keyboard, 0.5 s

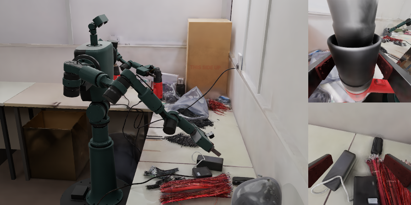R 287 712 1306, 73 67 13, 17 1 -99, 86. L 25 585 2178, 74 17 -65, -66 0 -75, 58. Camera 847, 0 34 94, 100 0 0

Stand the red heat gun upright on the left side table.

R> d52 f27 s64 k1 e7 j4 L> a39 f10 w113 q15 x40
